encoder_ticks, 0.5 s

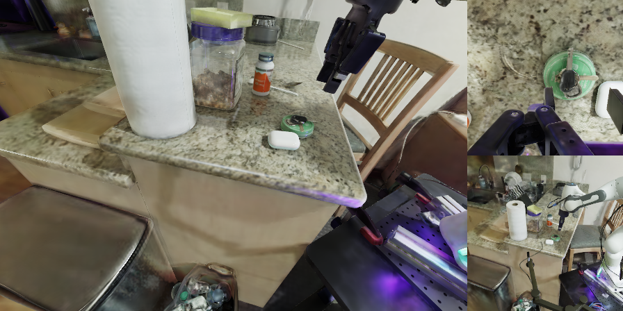R joints 26 -29 7 -151 9 130 -31, 339 237 110, 9 12 -99, -83 56 -1, 51. Camera 102 574 238, 64 -38 -66, -47 -88 6
2345,1716,2128,330,2155,3526,1698,51

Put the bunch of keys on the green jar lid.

2338,1713,2130,353,2141,3481,1709,50
